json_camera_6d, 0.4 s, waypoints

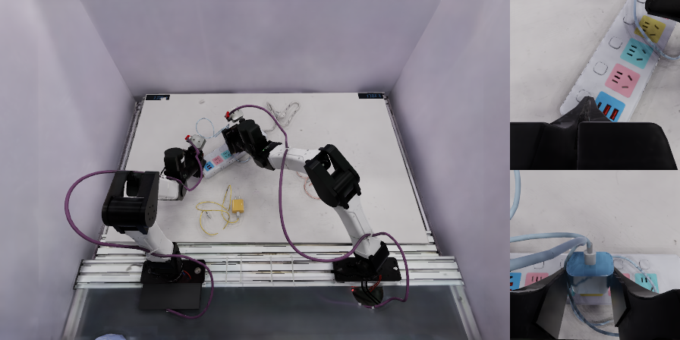R -87 -120 1065, -56 -43 71, 79 -54 30, 43. L -196 -33 1070, 35 -50 79, 93 31 -21, 0. Camera 946, -2 -51 -86
{"right": {"position": [-0.087, -0.120, 1.065], "rotation": [-0.259, -0.722, -0.642, 0.785, -0.545, 0.295], "gripper": 0.043}, "left": {"position": [-0.196, -0.033, 1.070], "rotation": [0.145, -0.807, -0.573, 0.927, 0.313, -0.206], "gripper": 0.000}}

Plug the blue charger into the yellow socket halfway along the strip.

{"right": {"position": [-0.087, -0.124, 1.061], "rotation": [-0.250, -0.714, -0.654, 0.785, -0.546, 0.295], "gripper": 0.000}, "left": {"position": [-0.196, -0.006, 1.083], "rotation": [0.152, -0.860, -0.488, 0.929, 0.292, -0.225], "gripper": 0.000}}
